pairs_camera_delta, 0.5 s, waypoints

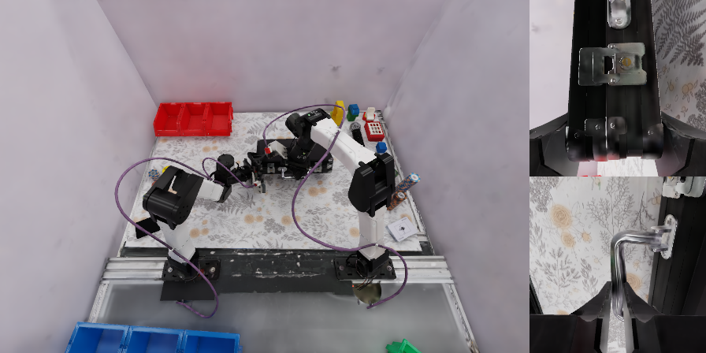R 116 -3 840, -33 64 69, 1 -73 69, 10. L -1 -58 911, 90 -27 36, 2 82 58, 59. Camera 849, -3 -51 -86

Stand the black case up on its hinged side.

R: position x=-3 y=-2 z=+0 rotation rx=-0.6 ry=-0.2 rz=+0.9 grip=+24 | L: position x=+2 y=+2 z=+2 rotation rx=-1.5 ry=+0.3 rz=+0.5 grip=-40
